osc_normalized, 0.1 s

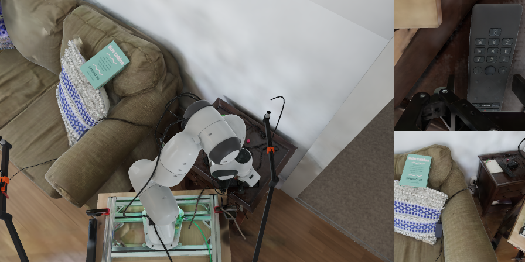R 164 -367 18, 0 -8 -100, 100 -2 0, 73. Camera -345 -155 1596, 45 0 -89, -2 -100 -1

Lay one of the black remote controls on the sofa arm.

[0.000, 0.000, 0.000, 0.000, 0.000, 0.000, -0.68]
